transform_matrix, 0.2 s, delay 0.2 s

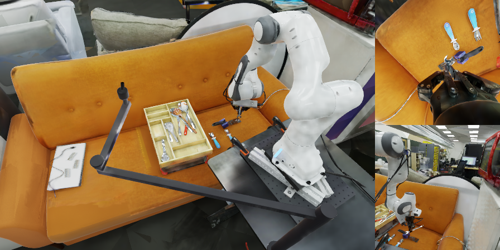R 455 -129 141, -3 -1 -100, 64 77 -3, 11. Camera -259 655 1265, 55 -31 -78, -49 -87 0
matrix: -0.768 0.640 -0.031 0.455 0.640 0.768 -0.009 -0.129 0.018 -0.027 -0.999 0.141; gripper: 0.011

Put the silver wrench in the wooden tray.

matrix: -0.602 0.797 -0.055 0.436 0.798 0.602 -0.009 -0.060 0.026 -0.050 -0.998 0.194; gripper: 0.000
